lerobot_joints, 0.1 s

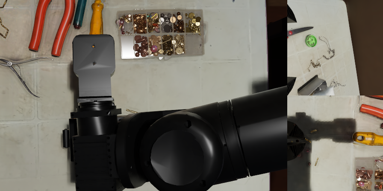R joints -84 -25 113 -124 -160 -10 -71, 251 0 46, -2 0 -100, 6 -100 0, 5. L joints -1 9 16 -135 -34 70 -63, 471 339 155, 79 -21 -58, -27 -96 -2, 94. Camera 311 -3 727, -1 -9 -100, 0 -100 9
{"right_j1.pos": -83.8, "right_j2.pos": -24.7, "right_j3.pos": 113.1, "right_j4.pos": -124.1, "right_j5.pos": -160.0, "right_j6.pos": -10.0, "right_j7.pos": -71.5, "right_grip.pos": 5, "left_j1.pos": -1.0, "left_j2.pos": 8.8, "left_j3.pos": 16.0, "left_j4.pos": -134.9, "left_j5.pos": -34.4, "left_j6.pos": 70.5, "left_j7.pos": -63.0, "left_grip.pos": 100}

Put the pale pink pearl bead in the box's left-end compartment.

{"right_j1.pos": -87.2, "right_j2.pos": -27.0, "right_j3.pos": 111.6, "right_j4.pos": -113.2, "right_j5.pos": -162.8, "right_j6.pos": 2.9, "right_j7.pos": -68.1, "right_grip.pos": 0, "left_j1.pos": -1.0, "left_j2.pos": 8.8, "left_j3.pos": 16.0, "left_j4.pos": -134.9, "left_j5.pos": -34.4, "left_j6.pos": 70.5, "left_j7.pos": -63.0, "left_grip.pos": 100}
